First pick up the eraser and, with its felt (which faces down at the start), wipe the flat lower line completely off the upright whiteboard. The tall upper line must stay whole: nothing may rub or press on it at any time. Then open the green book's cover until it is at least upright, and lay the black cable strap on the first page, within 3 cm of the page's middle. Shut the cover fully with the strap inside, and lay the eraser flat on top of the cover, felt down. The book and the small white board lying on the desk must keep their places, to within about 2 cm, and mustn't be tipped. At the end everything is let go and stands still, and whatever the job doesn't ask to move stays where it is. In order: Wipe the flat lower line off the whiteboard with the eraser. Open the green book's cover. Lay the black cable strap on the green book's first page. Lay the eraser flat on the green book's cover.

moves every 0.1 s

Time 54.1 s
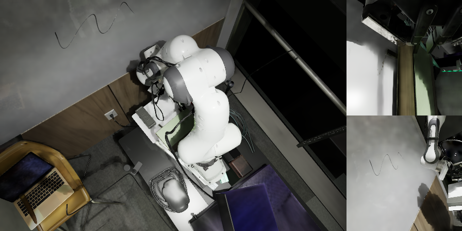C573 R512801353544564438456576547021e518662332

R490499503
R492498500
R494498498500501497500
R495497497500501497500
R496497496500501497500
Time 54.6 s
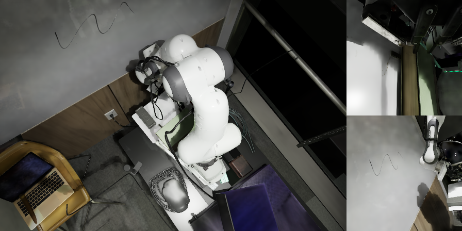C573 R511802354544565438456576548021e518663333

R496497496
R496497496
R497498497
R498499499
hold
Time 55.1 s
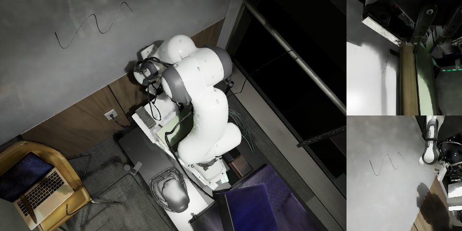C573 R510801354546564438458577548021e517663333

hold
hold
R492497501496495505500
R485493502491490510500
R478489503488486515500
R474488504486484517500
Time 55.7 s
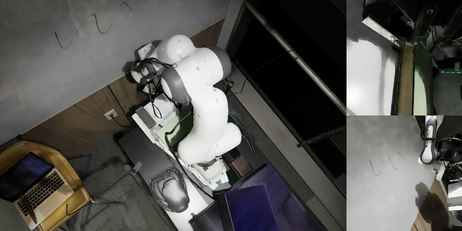C573 R506799354546563438448576539021e516663333

R473489504485482518500
R473491503484482518500
R473494501484482518506
R473497499484482518506
R472501496484482518514
